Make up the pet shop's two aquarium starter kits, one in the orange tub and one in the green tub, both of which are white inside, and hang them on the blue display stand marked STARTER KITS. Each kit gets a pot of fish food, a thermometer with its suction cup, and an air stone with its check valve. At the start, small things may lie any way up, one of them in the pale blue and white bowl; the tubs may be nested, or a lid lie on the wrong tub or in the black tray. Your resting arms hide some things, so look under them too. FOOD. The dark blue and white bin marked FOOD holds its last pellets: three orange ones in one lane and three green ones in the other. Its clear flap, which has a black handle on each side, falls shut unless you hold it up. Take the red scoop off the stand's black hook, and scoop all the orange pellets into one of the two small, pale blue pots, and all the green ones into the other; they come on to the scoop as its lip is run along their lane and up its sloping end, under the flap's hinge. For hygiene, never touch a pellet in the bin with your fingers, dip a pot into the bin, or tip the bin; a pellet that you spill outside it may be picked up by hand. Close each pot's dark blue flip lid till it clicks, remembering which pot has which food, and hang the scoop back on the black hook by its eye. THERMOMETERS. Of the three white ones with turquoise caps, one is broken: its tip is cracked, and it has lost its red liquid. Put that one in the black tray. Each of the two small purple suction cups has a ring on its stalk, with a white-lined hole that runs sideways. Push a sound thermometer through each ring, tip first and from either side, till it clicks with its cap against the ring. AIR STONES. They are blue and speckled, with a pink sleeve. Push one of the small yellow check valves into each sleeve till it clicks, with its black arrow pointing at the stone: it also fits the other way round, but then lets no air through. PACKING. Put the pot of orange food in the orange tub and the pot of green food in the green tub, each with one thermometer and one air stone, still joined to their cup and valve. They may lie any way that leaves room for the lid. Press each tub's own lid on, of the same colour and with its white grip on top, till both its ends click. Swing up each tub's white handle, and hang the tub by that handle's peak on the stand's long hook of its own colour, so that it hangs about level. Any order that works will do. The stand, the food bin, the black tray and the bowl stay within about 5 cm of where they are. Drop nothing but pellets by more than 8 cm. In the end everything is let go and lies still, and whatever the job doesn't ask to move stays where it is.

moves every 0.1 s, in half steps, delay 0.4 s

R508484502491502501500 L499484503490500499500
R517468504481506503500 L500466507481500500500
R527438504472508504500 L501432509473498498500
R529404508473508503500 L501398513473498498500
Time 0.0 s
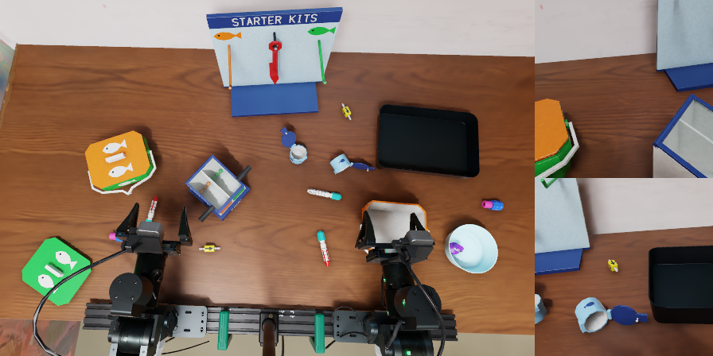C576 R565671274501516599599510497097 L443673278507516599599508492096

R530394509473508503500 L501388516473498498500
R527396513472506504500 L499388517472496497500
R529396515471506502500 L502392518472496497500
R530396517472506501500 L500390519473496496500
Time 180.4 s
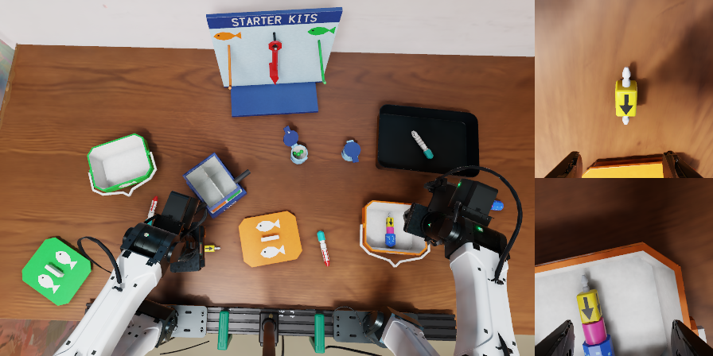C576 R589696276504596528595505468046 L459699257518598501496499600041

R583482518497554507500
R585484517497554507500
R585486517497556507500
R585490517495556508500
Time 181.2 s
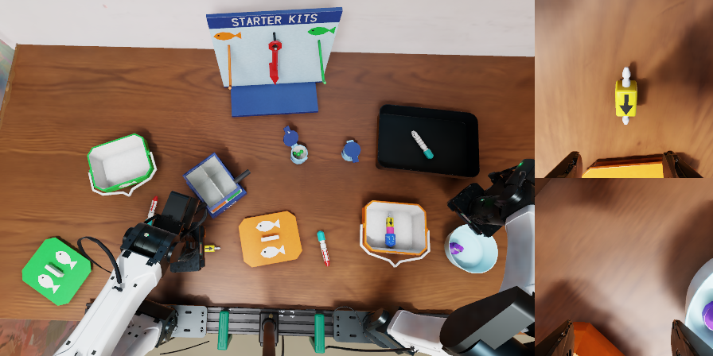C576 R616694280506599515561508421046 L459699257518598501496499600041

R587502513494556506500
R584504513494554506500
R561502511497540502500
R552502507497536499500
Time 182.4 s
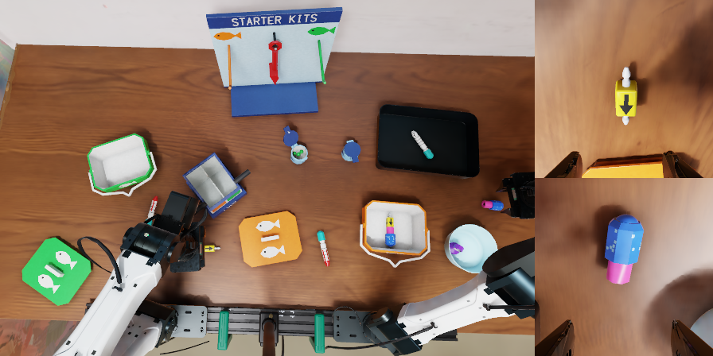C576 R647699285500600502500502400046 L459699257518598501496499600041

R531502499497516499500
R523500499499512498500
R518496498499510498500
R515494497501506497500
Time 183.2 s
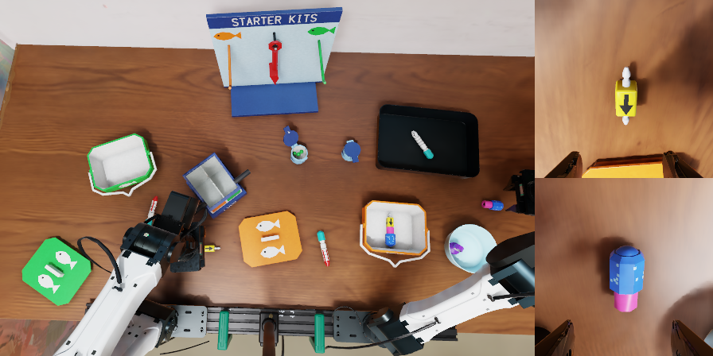C576 R651701286499600500488500401046 L459699257518598501496499600041

R509498499
hold
hold
hold
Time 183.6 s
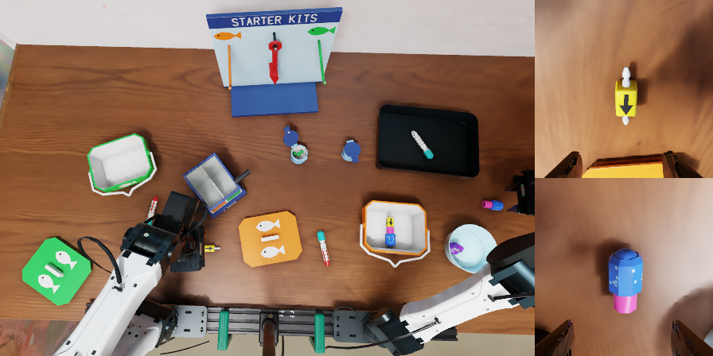C576 R652700285499600500487500401046 L459699257518598501496499600041

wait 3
R500516500 L500516500
R500532500 L502532499
R497550495 L501548494
R488564489494500506500 L500550493
R485556488494500506500 L502538492
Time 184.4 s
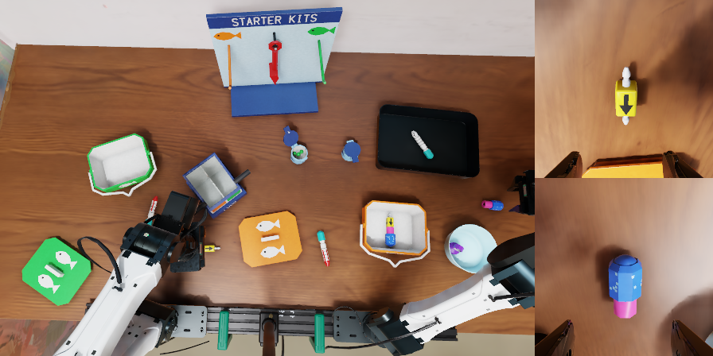C576 R653700285500600500486500401046 L459699257518598502497499600041

R488550489494500506500 L502532492
R489540490 L506528494
R489540490 L505528492
R488538489 L505524492
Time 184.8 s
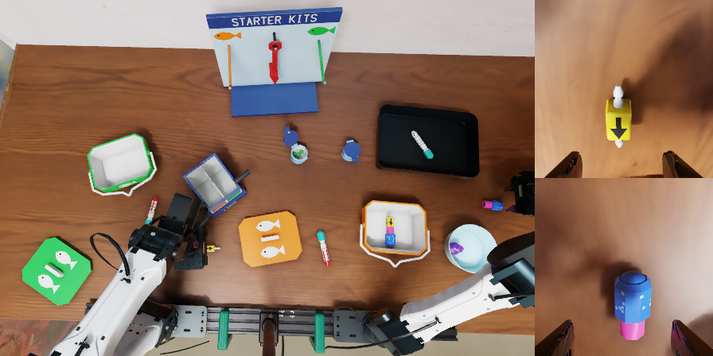C576 R654706286501600501486502401046 L459706258518598502497498600041

R488532489 L502518492
R488530489 L501516494
R489530490 L501516494
R488534489 L503518493
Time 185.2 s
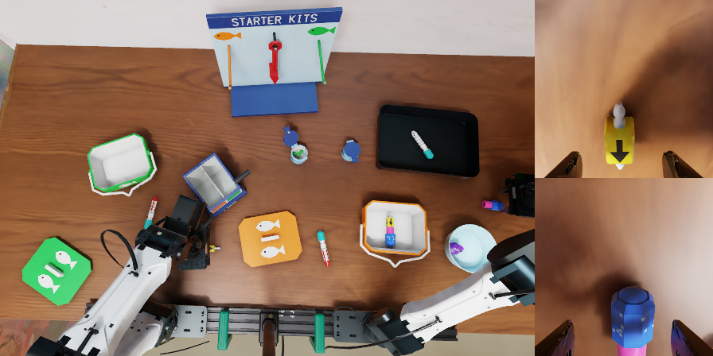C576 R654710286501600501486501401046 L460710258518598502497498600041

R488532489 L503516493
R486526490 L501512494
R488520489 L498506494
R489516490 L500504496
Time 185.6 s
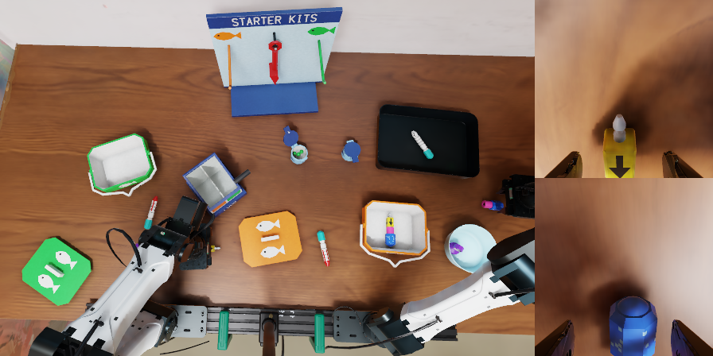C576 R654712286501600501486501401046 L460713258518598502497498600041

R489516490 L500504496
R489516490 L500502496
R490512492 L500502496
R495506496
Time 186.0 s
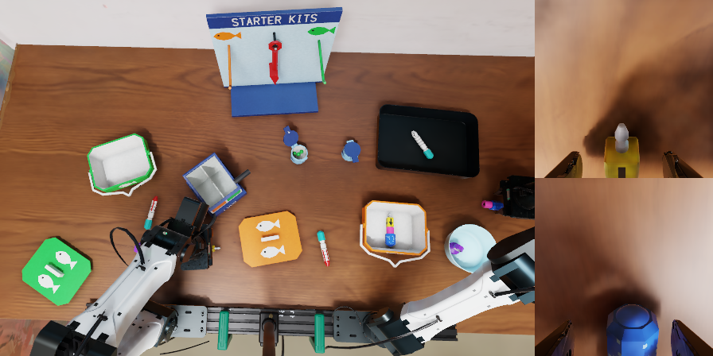C576 R654714286501600501486501401046 L461714258518598502497499600041

hold
hold
hold
L494466499
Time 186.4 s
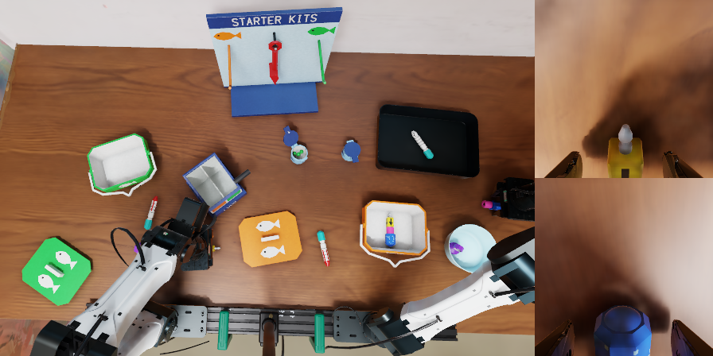C576 R653716285499600499486499401046 L461714257518598501496499600041

L487432499
L493418514505502497500
L502420539516504492500
L503450531520548494500
L502470522525592494500
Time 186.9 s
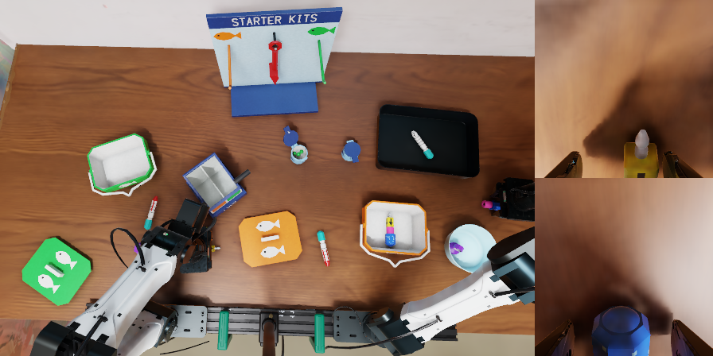C576 R653716285499600499486499401046 L459713254516599497496504600041

L503478519528628496500
L503480519531646497500
L503480519533654496500
L503480519533658496500
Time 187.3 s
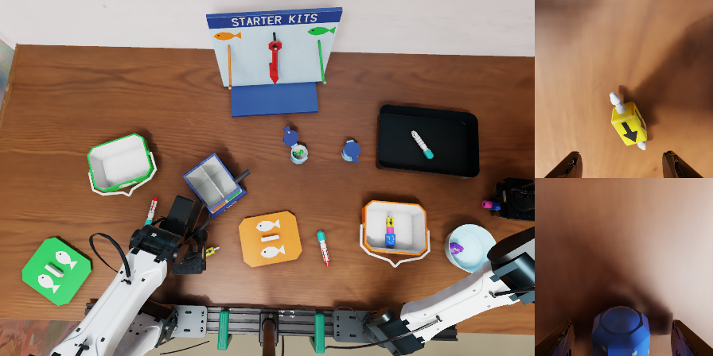C576 R653716285499600499486499401046 L458705255516599498500502600041

L503480519534660495500
L503480519534660495500
L503480519534660495500
L503480519533662496500
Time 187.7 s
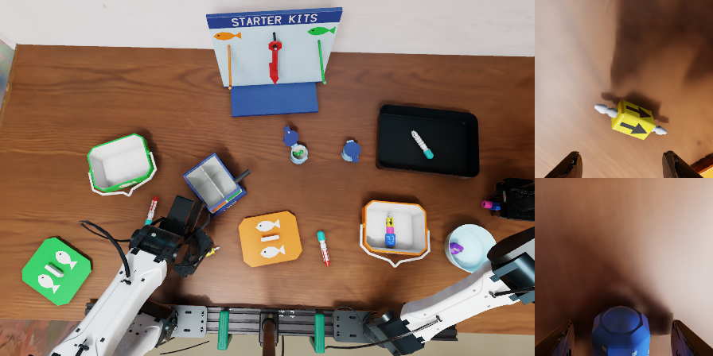C576 R653716285499600499486499401046 L459705255517599497567491574041

L503480519534662497500
L501480521536662496500
L501480521534662495500
L503480519533662496500
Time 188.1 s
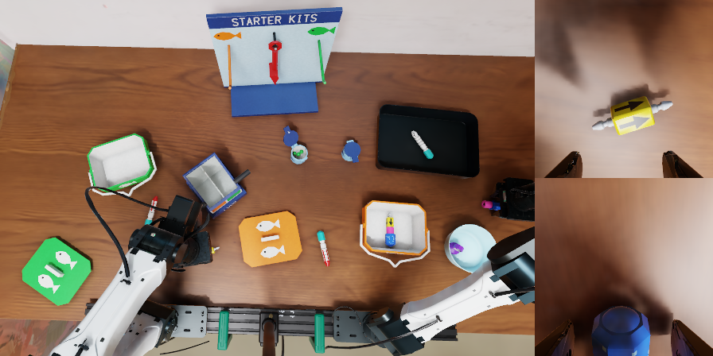C576 R653716285499600499486499401046 L459705256516599496599484506041

L503480519534662495500
L504480521534662495500
L504480521527618494500
L504480521518572495500
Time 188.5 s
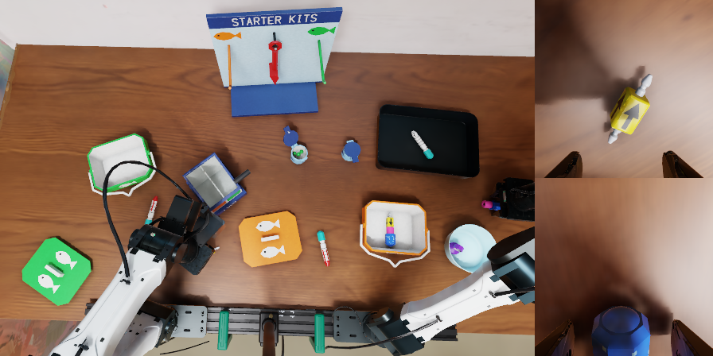C576 R653716285499600499486499401046 L460705256515599496573486433041

L504480521514536496500
L504480521511518495500
L506480520508510495500
L506480520508506495500
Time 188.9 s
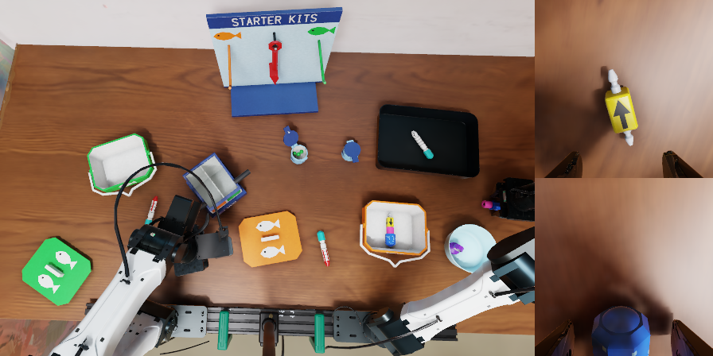C576 R653716285499600499486499401046 L460705255514599496514494401041

L505484516507504496500
L505490508
L503492505
L504496502
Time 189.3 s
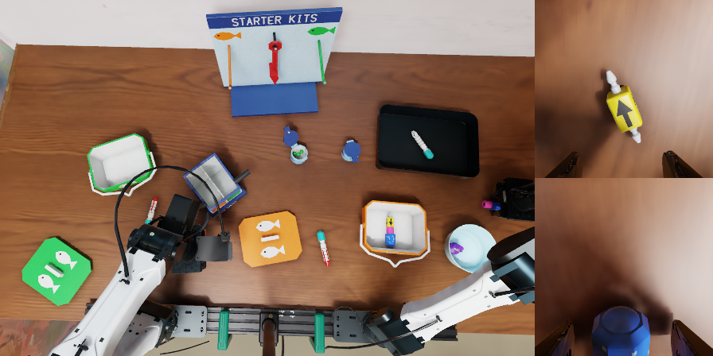C576 R653716285499600499486499401046 L460704256514599498504497400041

L503498501
hold
hold
L502498496499490498500
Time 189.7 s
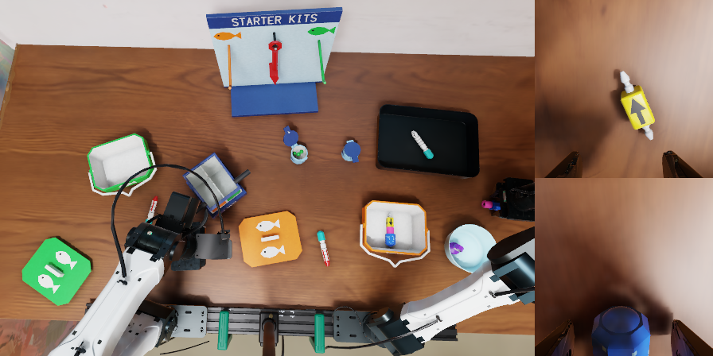C576 R653716285499600499486499401046 L460702258515599500502499400041

L503496493499480498500
L501496490499468498500
L500500486497458499500
L499504479496452500500
L495510474492448503500
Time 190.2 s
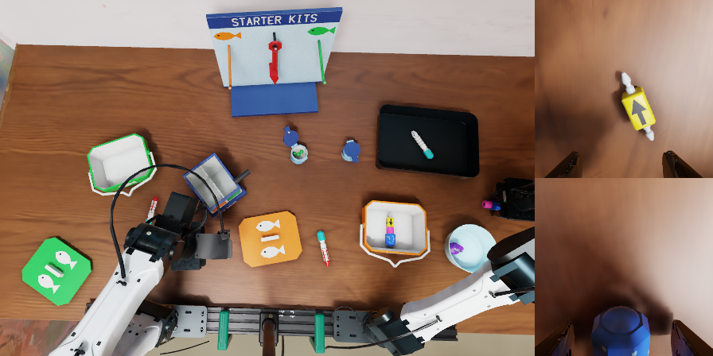C576 R653716285499600499486499401046 L461702258515599501503500400041

L496526472491456504500
L494536475492462505500
L495552482493472507500
L496558486494482506500
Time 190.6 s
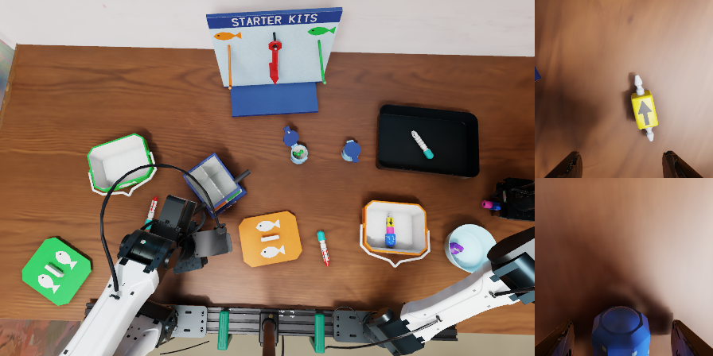C576 R653716285499600499486499401046 L461699258518598506521502402041

L492550484493488507500
L490550480490492511500
L492546484492496510500
L491548482492496510500
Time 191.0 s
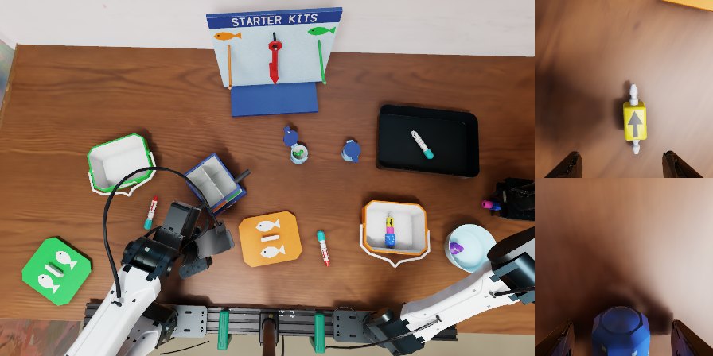C576 R653716285499600499486499401046 L462701257518598508536501407041

L490544480492496510500
L490540480494498509500
L490540480494498509500
L490540480494498509500
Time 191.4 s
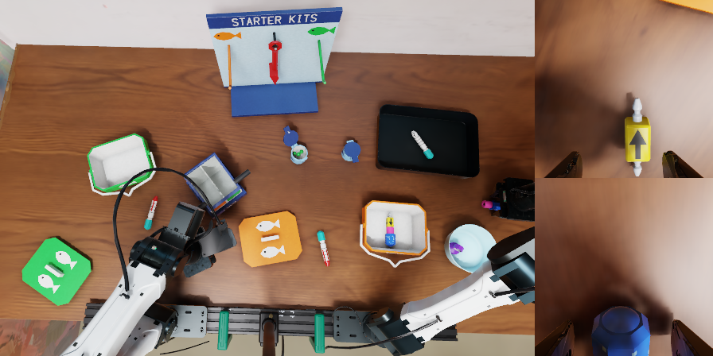C576 R653716285499600499486499401046 L463706258518598508539501408041

L490540480492498510500
L487534480492498510500
L487528480492498510500
L487524480494498509500
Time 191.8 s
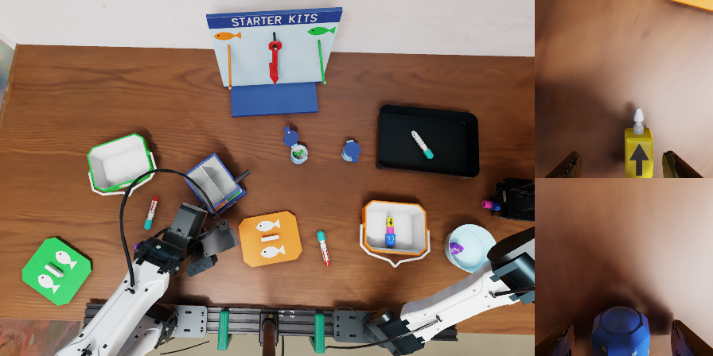C576 R653716285499600499486499401046 L464709258519598509540501408041

L488524481494498509500
L488522481494498509500
L488522481494498509500
L488518484495498508500
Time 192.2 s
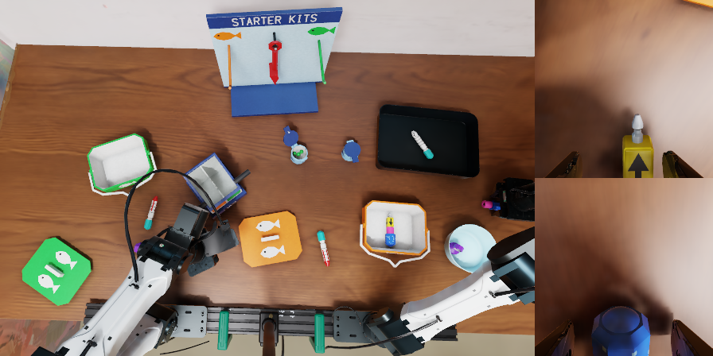C576 R653716285499600499486499401046 L464711258518598508540500408041

L492510491
L496504498
hold
hold
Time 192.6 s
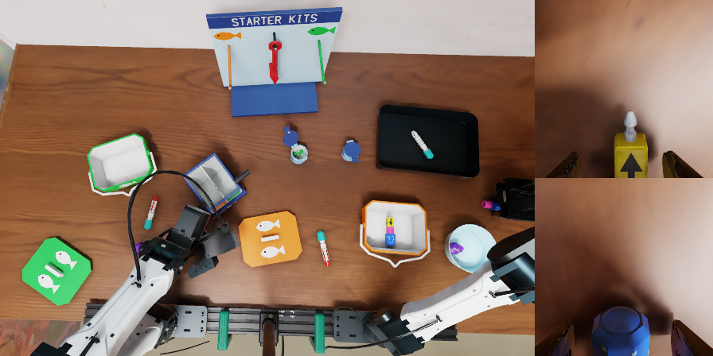C576 R653716285499600499486499401047 L463713256516599506540499408041

hold
hold
R500500500500500500460 L502500499502500499460
R500500500500500500460 L502500499502500499460
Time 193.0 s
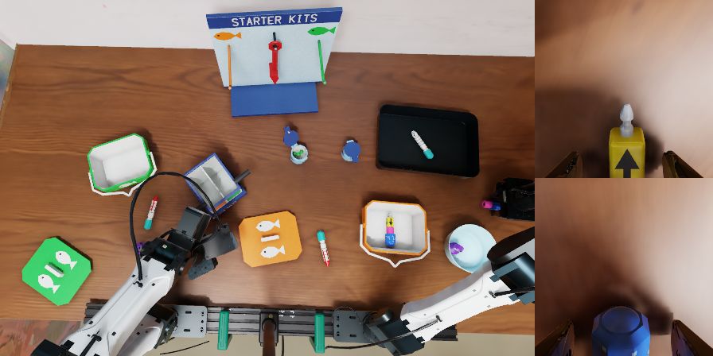C576 R653716285499600499486499401047 L462714256514599505541499409041

R500500500500500500476 L500500500500500500484
R500500500500500500478 L499500498500500500485
R500500500500500500478 L500500500500500500485
R500500500500500500478 L500500500500500500485
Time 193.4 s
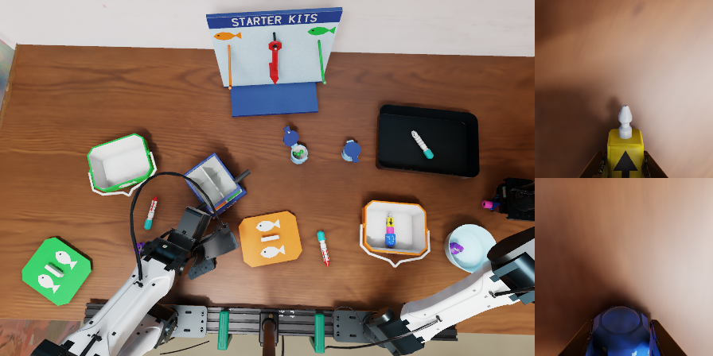C576 R653716285499600499486499401024 L462714256514599505541499409015

R500478500 L496480498
R500456500 L493462497
R495434503504498500490 L500438504502498496490
R499412513511496495490 L512422523506498491490
R476406518520490494490 L533428533502494485490
R455402526527484494490 L550442534496490479490
